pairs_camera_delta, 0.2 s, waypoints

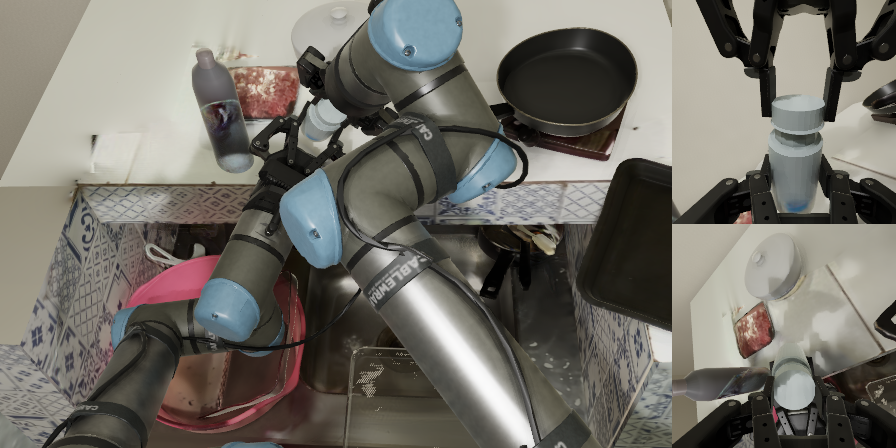R -3 -148 917, -23 7 97, 79 60 14, 43. L -19 -143 983, 38 -83 41, 87 48 15, 48. Camera 1169, -9 -62 -78

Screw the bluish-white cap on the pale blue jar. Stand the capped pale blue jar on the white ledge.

R: position x=+0 y=+0 z=+0 rotation rx=+0.0 ry=-0.1 rz=+0.0 grip=-40 | L: position x=+4 y=+0 z=-11 rotation rx=+0.1 ry=+0.0 rz=+0.0 grip=-39
